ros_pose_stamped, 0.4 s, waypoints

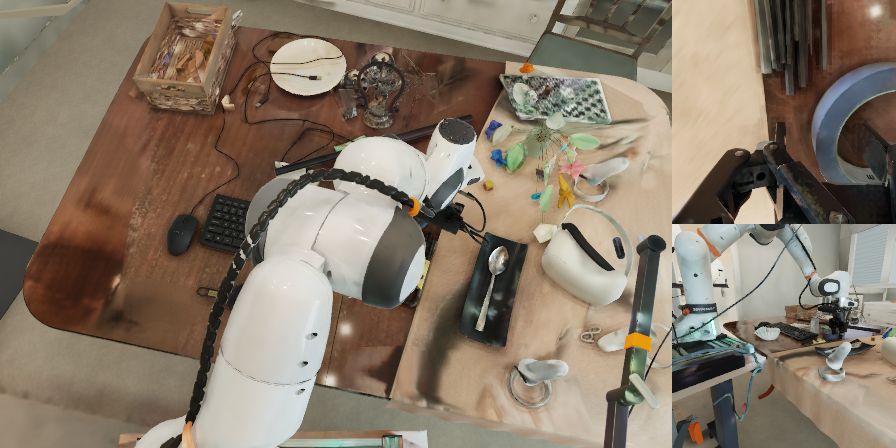R 581 -349 19, 0 0 -100, 44 90 0, 60. Camera 34 -129 1065, 45 1 -89, 0 -100 0
pose: {position: {x: 0.5813, y: -0.3486, z: 0.0187}, orientation: {x: -0.228, y: -0.974, z: 0.002, w: 0.001}}
gripper: {position: 0.0602}

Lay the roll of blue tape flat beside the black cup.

pose: {position: {x: 0.5811, y: -0.3486, z: 0.0205}, orientation: {x: -0.228, y: -0.974, z: 0.002, w: 0.001}}
gripper: {position: 0.0206}
